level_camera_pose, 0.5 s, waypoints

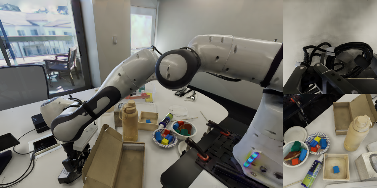R -258 601 424, 25 97 -7, -19 -2 -98, 76. Camera 631, 1 46 89, 100 -2 0
R436650356525597493481498402076

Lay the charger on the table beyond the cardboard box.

R435653358523597495482500402088
